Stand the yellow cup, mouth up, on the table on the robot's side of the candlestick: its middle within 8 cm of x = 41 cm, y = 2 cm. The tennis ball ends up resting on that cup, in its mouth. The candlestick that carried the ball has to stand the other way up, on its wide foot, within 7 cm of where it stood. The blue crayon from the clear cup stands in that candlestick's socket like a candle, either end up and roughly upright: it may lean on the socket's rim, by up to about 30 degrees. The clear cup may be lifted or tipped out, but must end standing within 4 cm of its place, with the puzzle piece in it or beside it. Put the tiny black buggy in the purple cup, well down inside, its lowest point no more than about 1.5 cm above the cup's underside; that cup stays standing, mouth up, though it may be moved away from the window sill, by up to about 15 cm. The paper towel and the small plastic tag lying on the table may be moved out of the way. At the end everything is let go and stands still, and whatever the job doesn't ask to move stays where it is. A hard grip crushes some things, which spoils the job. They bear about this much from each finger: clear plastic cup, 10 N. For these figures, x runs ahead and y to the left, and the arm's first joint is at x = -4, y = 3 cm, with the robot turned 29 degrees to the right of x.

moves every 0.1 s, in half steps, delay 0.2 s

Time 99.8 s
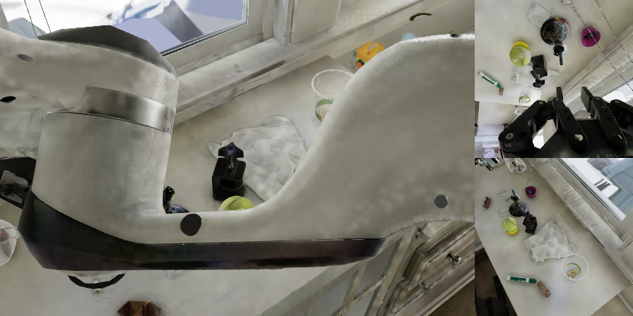C548 R470627368518582554411490544035e572567293

hold
hold
hold
hold
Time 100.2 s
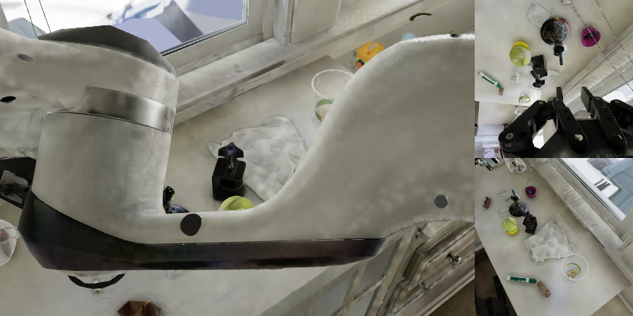C548 R470627368518582554411490544035e572567293

done
